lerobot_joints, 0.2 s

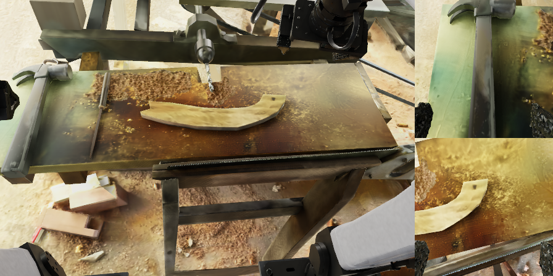R joints 2 86 87 -67 7 15, 343 -227 234, 40 -10 -91, -26 -97 0, 89. L joints 33 81 51 -22 21 25, 338 365 142, 68 0 -73, 0 -100 0, 79. Camera -68 3 569, 57 -7 -82, -8 -100 3
{"right_j1.pos": 1.6, "right_j2.pos": 85.9, "right_j3.pos": 86.7, "right_j4.pos": -67.1, "right_j5.pos": 6.5, "right_j6.pos": 15.0, "right_grip.pos": 94, "left_j1.pos": 33.0, "left_j2.pos": 80.7, "left_j3.pos": 51.2, "left_j4.pos": -22.1, "left_j5.pos": 21.5, "left_j6.pos": 24.9, "left_grip.pos": 84}

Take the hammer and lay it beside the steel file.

{"right_j1.pos": 1.6, "right_j2.pos": 85.9, "right_j3.pos": 86.7, "right_j4.pos": -67.1, "right_j5.pos": 6.5, "right_j6.pos": 15.0, "right_grip.pos": 95, "left_j1.pos": 33.4, "left_j2.pos": 79.5, "left_j3.pos": 52.1, "left_j4.pos": -26.5, "left_j5.pos": 21.3, "left_j6.pos": 25.6, "left_grip.pos": 85}
